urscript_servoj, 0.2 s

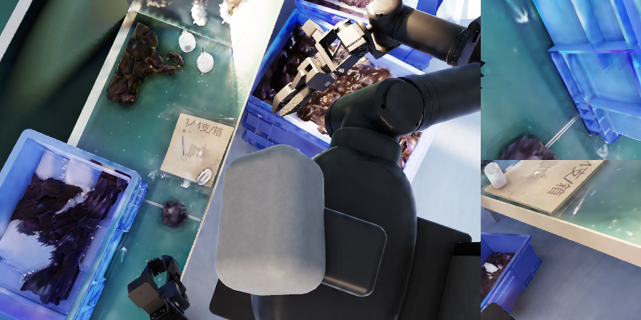R joints 65 -37 -45 -106 -140 66 -20, 149 -340 84, 42 63 -65, -66 -27 -70, 26. L joints 17 59 -14 -143 61 48 21, 314 135 70, 51 -43 -74, -60 -80 4, 38. Camera 129 35 1084, 7 -21 -98, -94 -33 0
servoj([1.1269, -0.6403, -0.7827, -1.8456, -2.4503, 1.1523, -0.3421]) # right
rq_move(183) # right
servoj([0.3000, 1.0343, -0.2502, -2.4923, 1.0676, 0.8416, 0.3670]) # left
rq_move(150) # left

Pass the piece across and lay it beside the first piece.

servoj([1.1517, -0.6221, -0.8108, -1.8277, -2.4045, 1.1334, -0.3460]) # right
rq_move(201) # right
servoj([0.1805, 0.9271, -0.3720, -2.4166, 1.0096, 0.9156, 0.4096]) # left
rq_move(166) # left
